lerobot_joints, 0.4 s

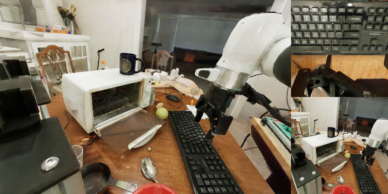R joints 8 9 3 -160 10 176 -24, 395 62 114, 10 4 -99, -40 92 0, 88. Camera 483 460 385, 28 -85 -44, -93 -36 10
{"j1.pos": 7.6, "j2.pos": 8.8, "j3.pos": 2.8, "j4.pos": -159.9, "j5.pos": 10.3, "j6.pos": 176.1, "j7.pos": -23.6, "grip.pos": 100}

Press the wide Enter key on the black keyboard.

{"j1.pos": 7.7, "j2.pos": 8.2, "j3.pos": 2.6, "j4.pos": -160.2, "j5.pos": 9.8, "j6.pos": 175.9, "j7.pos": -23.1, "grip.pos": 100}
